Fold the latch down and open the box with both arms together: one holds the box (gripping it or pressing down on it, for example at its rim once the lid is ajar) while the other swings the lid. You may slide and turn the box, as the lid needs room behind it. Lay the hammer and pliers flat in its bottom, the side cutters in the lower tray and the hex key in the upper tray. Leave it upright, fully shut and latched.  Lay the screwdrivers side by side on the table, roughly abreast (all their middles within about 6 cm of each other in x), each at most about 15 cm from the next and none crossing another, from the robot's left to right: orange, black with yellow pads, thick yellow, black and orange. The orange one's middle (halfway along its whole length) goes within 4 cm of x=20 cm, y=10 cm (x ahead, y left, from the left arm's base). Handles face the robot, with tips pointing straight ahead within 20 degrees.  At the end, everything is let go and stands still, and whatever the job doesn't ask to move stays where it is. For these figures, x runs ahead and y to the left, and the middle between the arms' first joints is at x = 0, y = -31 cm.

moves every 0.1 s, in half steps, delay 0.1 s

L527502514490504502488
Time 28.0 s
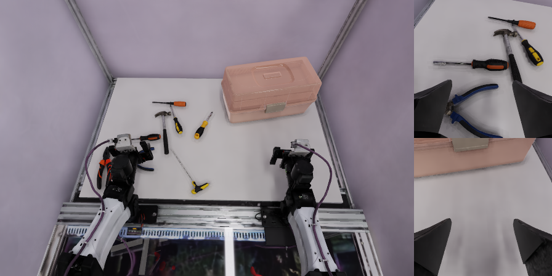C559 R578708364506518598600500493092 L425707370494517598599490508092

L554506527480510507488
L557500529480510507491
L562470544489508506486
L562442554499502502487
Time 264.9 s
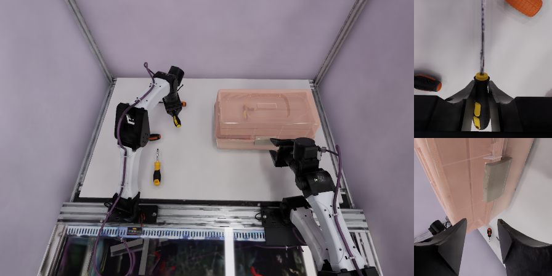C559 R560687359495557582501582443046 L459715419488594531594501534020

L486500477500504500490
L471502451500508500490
L466498442501510498490
L463466445509514495490
L464442463519516491490
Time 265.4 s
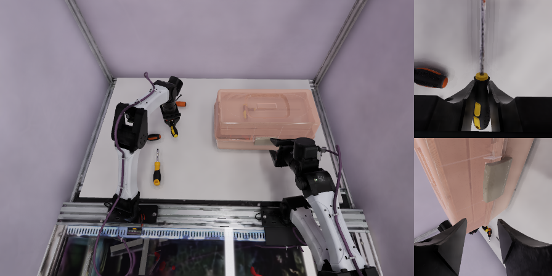C559 R560687359495557582501582443046 L455723408486597522594506532020

L459446454518518493490
L465456470516514494490
L464468467513514495490
L464476463510516496490
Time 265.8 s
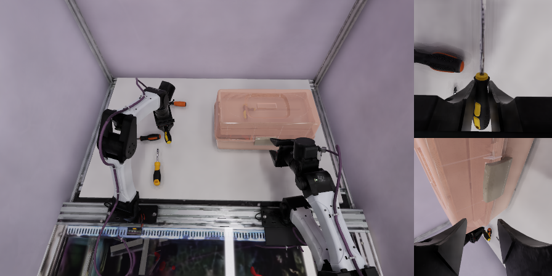C559 R560687359495557582501582443046 L450719398490596526596502527020

L453482443508518497490
L463474460510514498490
L463470465512516497490
L464474461513518495490
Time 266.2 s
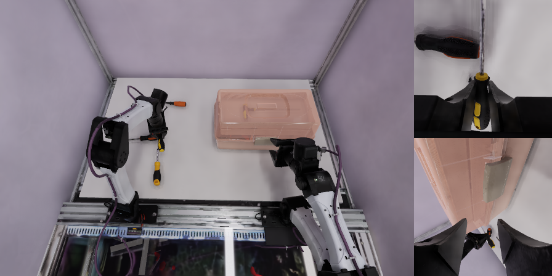C559 R560687359495557582501582443046 L444720389492596526598502521020

L453482441510518496490
L460480457510514498490
L463478460512516498490
L465482459512518497490
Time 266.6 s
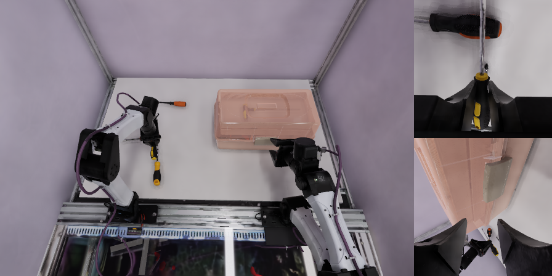C559 R560687359495557582501582443046 L438719379494596527599502517020

L455490437508520497490
L461486453507516499490
L463484458510516498490
L464488452509520499490
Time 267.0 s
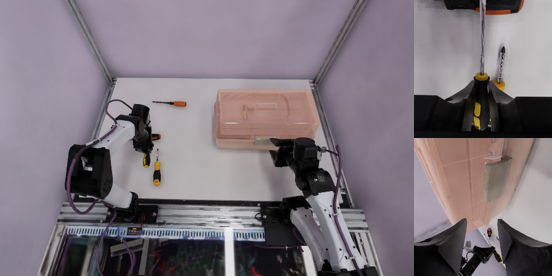C559 R560687359495557582501582443046 L432719370496596529599500512020

L455498431505520498490
L463492449507516499490
L466498451507518499490
L467512445504520500490
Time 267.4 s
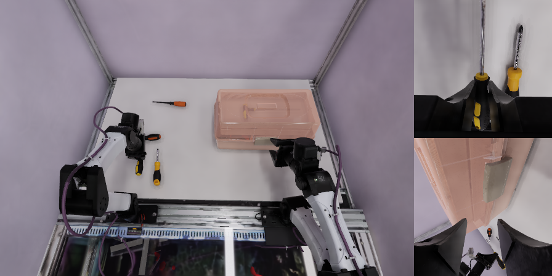C559 R560687359495557582501582443046 L427719362498595532600500506020

L465524435502520501490
L473538456504516500490
L489552485504514500490
L498558504504512500490
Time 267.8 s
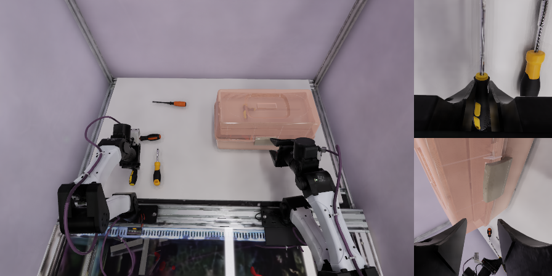C559 R560687359495557582501582443046 L422724352500595532600500501020

L500554515507508499490
L499526523512506498490
L499506528513506499490
L498496525512506498490
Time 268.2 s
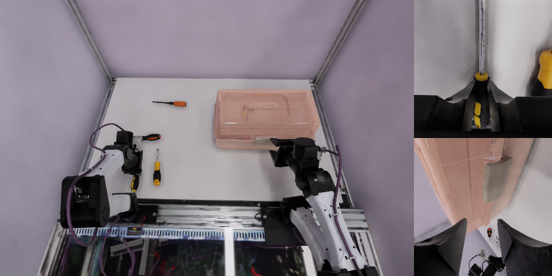C559 R560687359495557582501582443046 L422732350500596530600500499020

L499496517507504499490
L499498513505504498515
L500498511505504498515
L501496509504504500514
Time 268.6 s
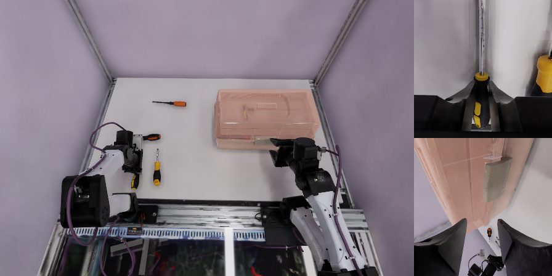C559 R560687359495557582501582443046 L422732352501595532600500498026

L499498506
hold
hold
hold
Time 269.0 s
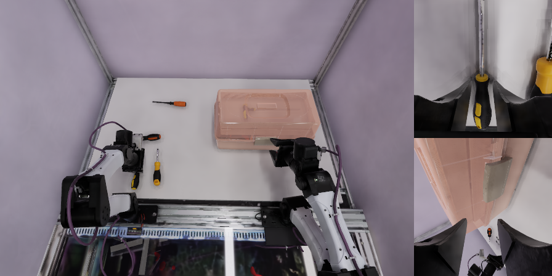C559 R560687359495557582501582443046 L422732353501594534600500496033

L500474500
L501450498
L500422500500498500524
L498400504501498498524
L499424497498498499518
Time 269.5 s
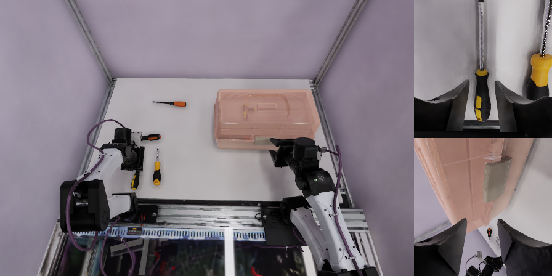C559 R560687359495557582501582443046 L422726354501594535600500496048

L500460485492500499500
L501488477489500500500
L502494481491500501500
L502492490
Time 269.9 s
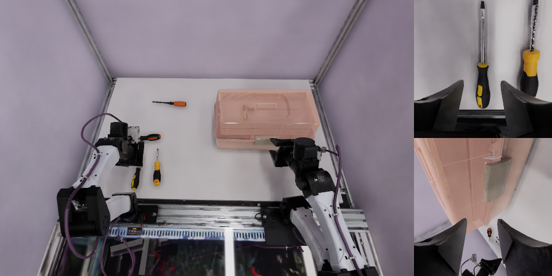C559 R560687359495557582501582443046 L421720354502594535600499497057

L501492494
L501490498
L499490502
L498492506
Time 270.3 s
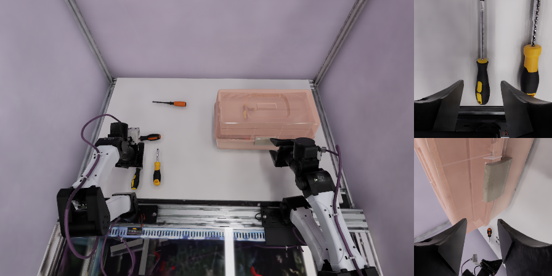C559 R560687359495557582501582443046 L422719352502594533600499497057

L498496504
hold
hold
hold
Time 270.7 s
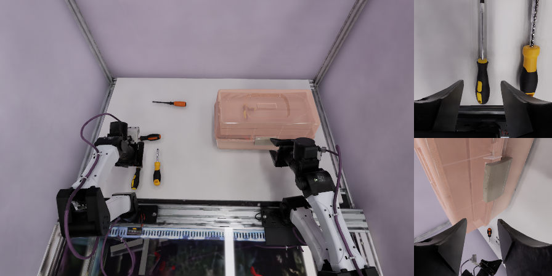C559 R560687359495557582501582443046 L422719353502594533600499497057

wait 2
L500498511497488497500
L500498520496476494500
L499496532492462492500
L500498537489452491500
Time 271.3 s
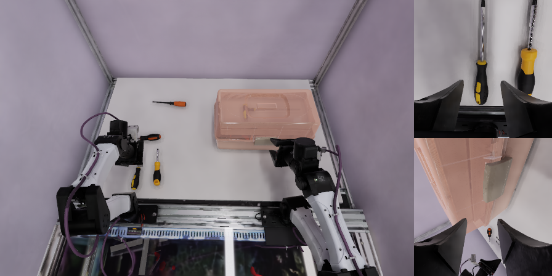C559 R560687359495557582501582443046 L422718355502594533600498502057

L499498539489446491500
L499496539489444491500
L498496536489442491500
L499498534487440490500
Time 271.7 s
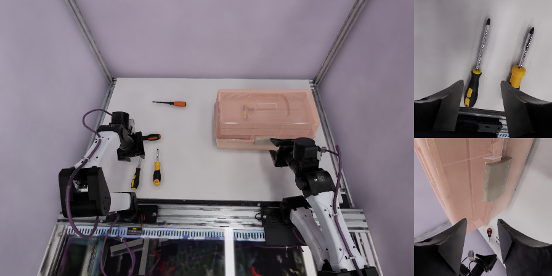C559 R560687359495557582501582443046 L423717362499596529597494523057

L497500533486440492500
L496502531486438492500
L495500528487438495500
L495500528487438495500
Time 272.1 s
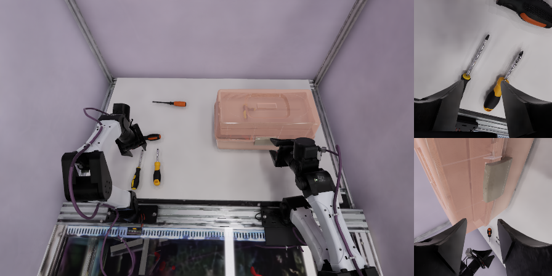C559 R560687359495557582501582443046 L423715369497597524587491548057

L494500530486438496500
L494502530486438496500
L492502529486438498500
L494502525486438498500
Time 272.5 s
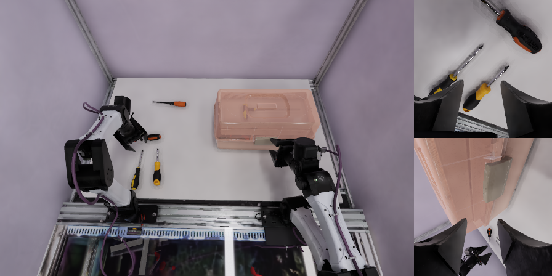C559 R560687359495557582501582443046 L424714376494598519571491570057

L492502525487436501500
L492502525487436501500
L492504525486436503500
L492504525486438503500
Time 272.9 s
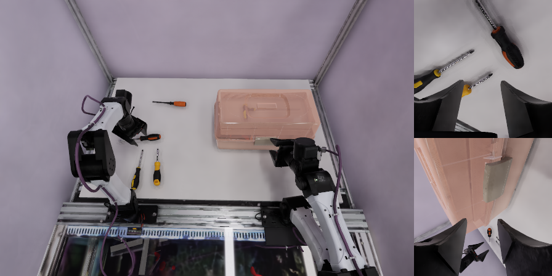C559 R560687359495557582501582443046 L423713383491599514549492587057

L492504525485438505500
L491506520485440505500
L492508509487452505500
L492510503487458505500
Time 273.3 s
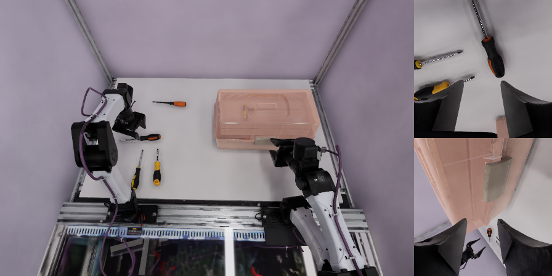C559 R560687359495557582501582443046 L423711390488599509524494597057

L494510499487464505500
L495508502489466506500
L495510502489470506500
L496510500489472506500
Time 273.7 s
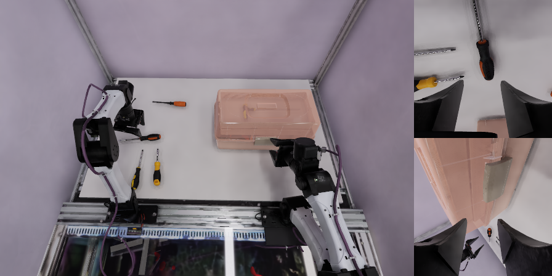C559 R560687359495557582501582443046 L422711394486599506507495600057

L496510500487474505500
L497510501487474505500
L498512495487480505500
L497512488487486505500
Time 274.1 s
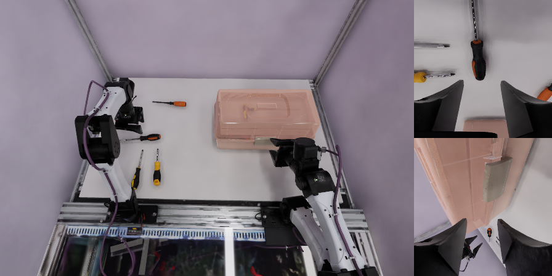C559 R560687359495557582501582443046 L422710397485599504495495600057

L497512481489492506500
L496512483489496506500
L496512483490498504500
L496512483490500504500
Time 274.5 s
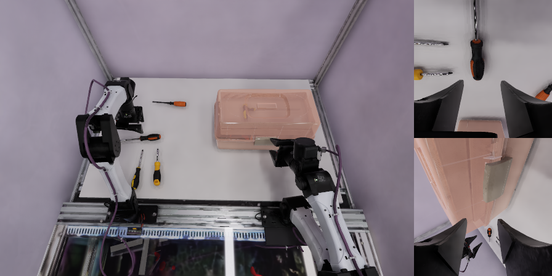C559 R560687359495557582501582443046 L422710397484599502491497600057

L497512486490500504500
L498510490492500503500
L498506495
hold
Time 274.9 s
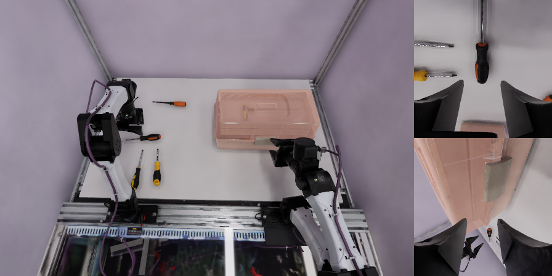C559 R560687359495557582501582443046 L422712395483598497491501600057

hold
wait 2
L497524501
L493552501
L491580501502502501500
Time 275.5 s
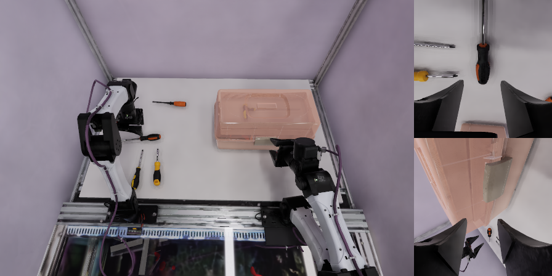C559 R560687359495557582501582443046 L422713395483598497491501600057

L488604497
L489598500
L491584507
L492568509507504499500
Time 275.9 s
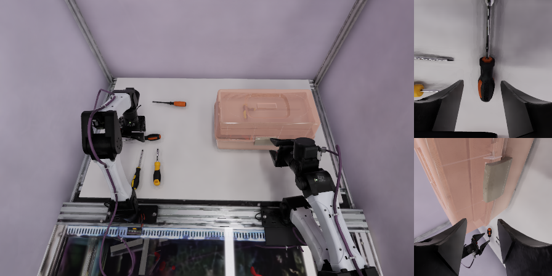C559 R560687359495557582501582443046 L421725393482598495491504600057

L492560508504504500500
L494546504
L496532500
L495522496
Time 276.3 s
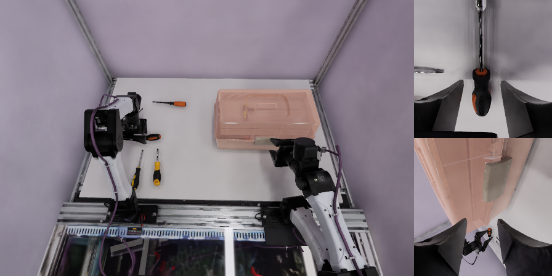C559 R560687359495557582501582443046 L421732395482598497491501600057

L495516491
L494516489
L494516489
L496514490498502499460
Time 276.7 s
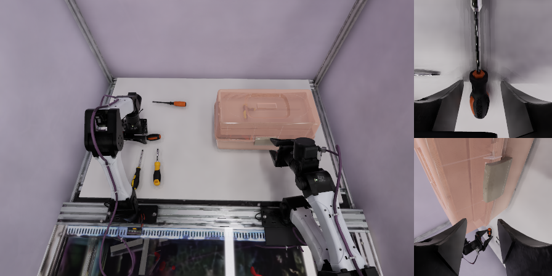C559 R560687359495557582501582443046 L421733395482598497492501600057

L495508496500500500460
L496506494500500500460
L496506490498500499477
L497506488496500498477
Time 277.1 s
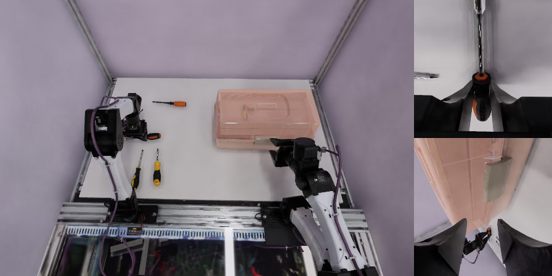C559 R560687359495557582501582443046 L421733396482598499493499600023

L498506488496498498477
L498482490
L498460490
L499434491
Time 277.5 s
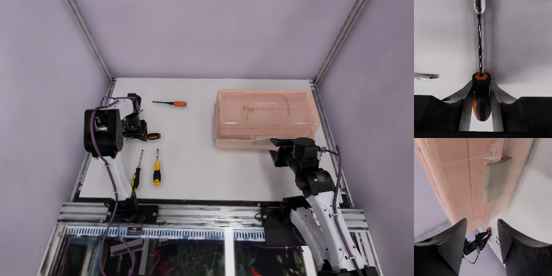C559 R560687359495557582501582443046 L421733396483598500493499600023

L503408493
L508384506
L514370519511502500490
L513392516511502500490
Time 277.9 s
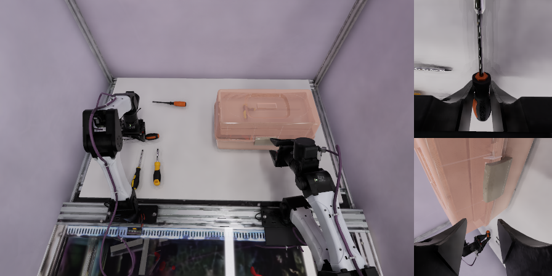C559 R560687359495557582501582443046 L420727393483598494492505600023

L511420511508502501490
L507448505506500501490
L508460508506500501490
L507460514509500499490
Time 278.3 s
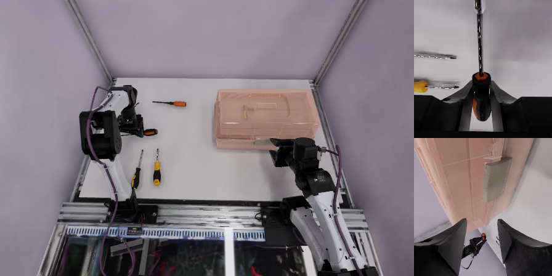C559 R560687359495557582501582443046 L420720393483598494491505600023

L507460518511500500490
L507462518511500500490
L506470516511500500490
L508482508506502501490
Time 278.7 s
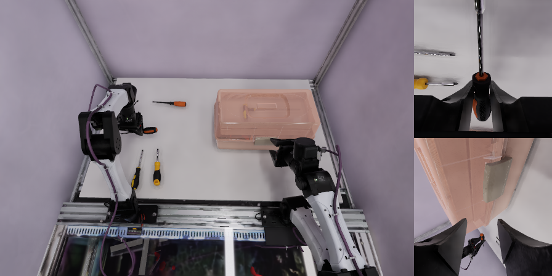C559 R560687359495557582501582443046 L420717395483598496492503600023

L506494502
L504502502
L501504503
L499504502
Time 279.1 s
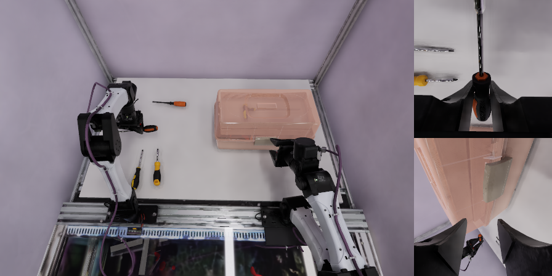C559 R560687359495557582501582443046 L421715395482598498493501600023

L499504502
L499506502
L499506502
L499504502
L499504502
L499504502
L499504502
L510506491500512500490
L522508479499524497490
L535508465499540497490
L543508449497552497490
L547502446500558496490
L548496449502562494490
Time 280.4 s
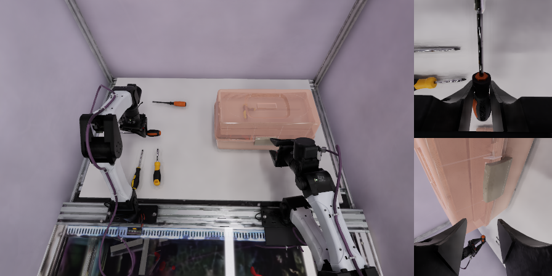C559 R560687359495557582501582443046 L426716390482598498508503600023

L549500451504562495490
L550504449502562494490
L550506448501562494490
L550506448501562494490
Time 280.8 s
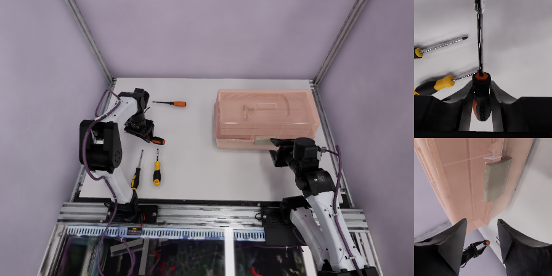C559 R560687359495557582501582443046 L433716383482598504535502594023

L550506449501564494490
L550506448501564494490
L552508448499564493490
L550508448499562493490
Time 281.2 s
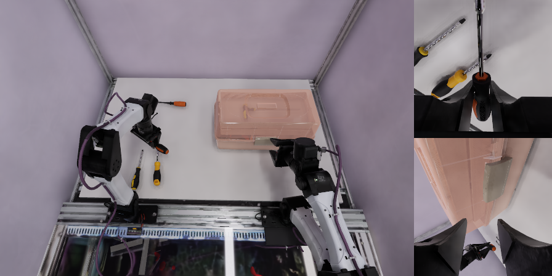C559 R560687359495557582501582443046 L440716376484598509560503580023

L550510448499562493490
L549510447499562493490
L549510445499562493490
L549510447499562491490
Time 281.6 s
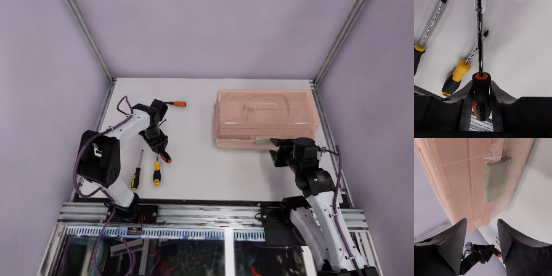C559 R560687359495557582501582443046 L448717369487598512580503560023

L549510445499562493490
L549510447499562493490
L549510447501562494490
L549512447501560494490
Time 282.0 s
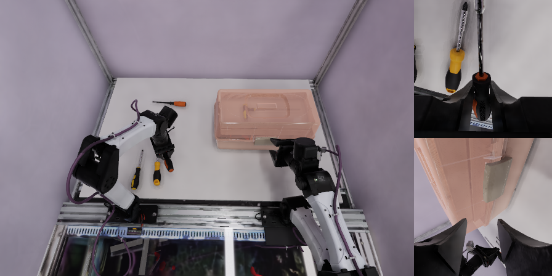C559 R560687359495557582501582443046 L455717361492599515594503535023

L547522446501560494490
L546530448499560493490
L533556462498544495490
L521576476498528495490
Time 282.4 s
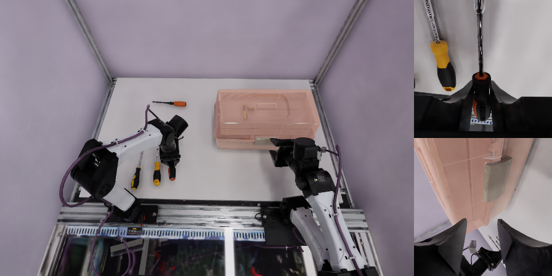C559 R560687359495557582501582443046 L462720354496598517600503507023

L511580489499516493490
L507578494498510495490
L508554497499508493490
L512532498499508491490
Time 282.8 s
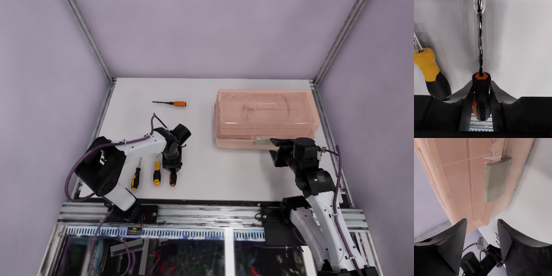C559 R560687359495557582501582443046 L462729352497598517600503501023

L510520498499506493490
L506516492496506494490
L501516487495506496514
L500516485494506498514
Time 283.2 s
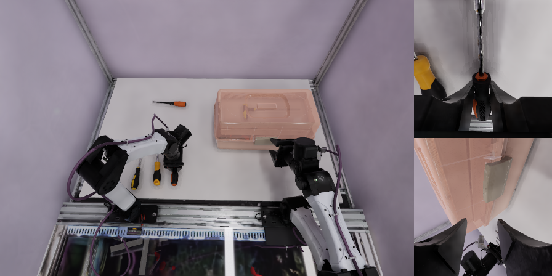C559 R560687359495557582501582443046 L464730353499598519600501500023

L499514487494506498513
L499510491496504498500
L501506494
L499504497
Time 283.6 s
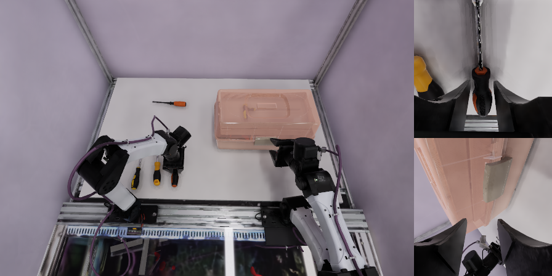C559 R560687359495557582501582443046 L464732351501599517600500498036

hold
L500476500
L500450500
L500424500499500502522
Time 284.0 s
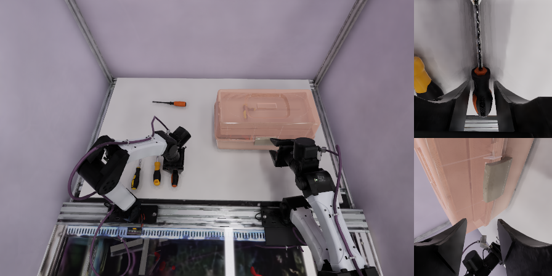C559 R560687359495557582501582443046 L463732351500599516600500497036

L504396506503500499522
L504410506503500497516
L498440499
L491470492
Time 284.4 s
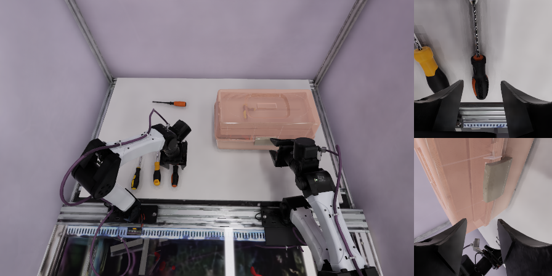C559 R560687359495557582501582443046 L465722352502598518600499497057

L492482494
L496482500
L498482504
L500482504
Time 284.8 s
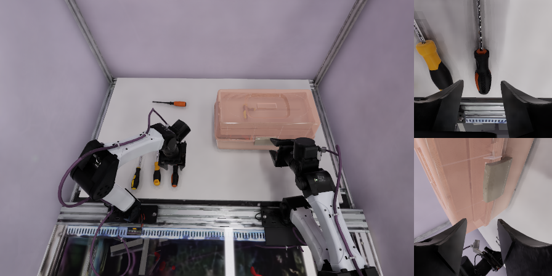C559 R560687359495557582501582443046 L463721350500599515600501496057

L503484508
L502488505
L501492503
hold
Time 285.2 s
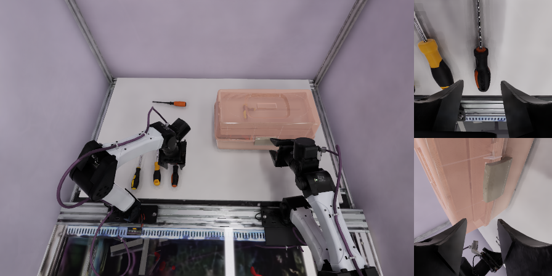C559 R560687359495557582501582443046 L464719351501599516600500496057

hold
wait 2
L499500528502486496500
L498496556503474493500
L497496584505462489500
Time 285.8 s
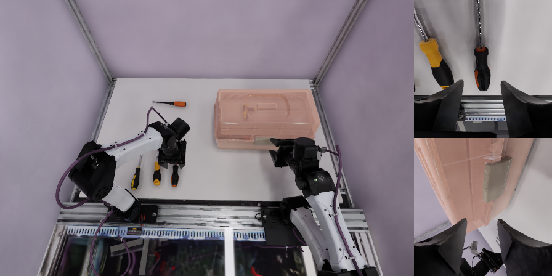C559 R560687359495557582501582443046 L464718352501599517600499498057

L499500595503454488500
L503508575502464490500
L505508576503462488500
L505504580504460486500
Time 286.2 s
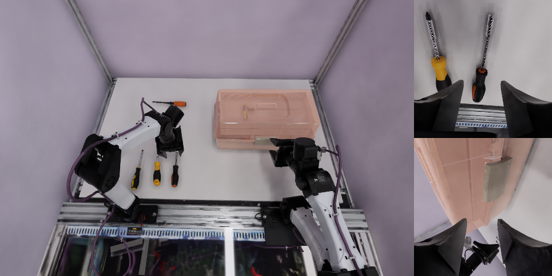C559 R560687359495557582501582443046 L462716365501598519598495517057

L506504574504464486500
L503506584504460486500
L505506585504458486500
L507506575503462488500
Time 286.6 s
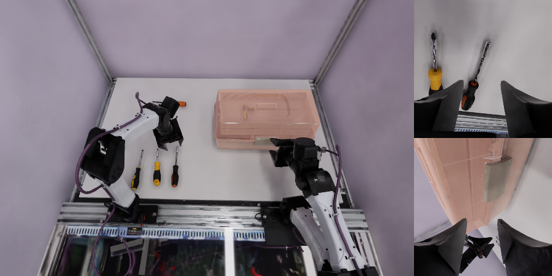C559 R560687359495557582501582443046 L461715376503598522594489534057

L504506582504460486500
L502508583504456484500
L503508575504462486500
L502508583504458486500
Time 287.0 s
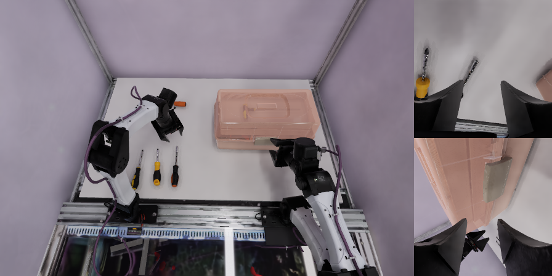C559 R560687359495557582501582443046 L461714388504597525585484550057

L503508586504458484500
L504506578504462486500
L498510582504458486500
L499510584503456484500
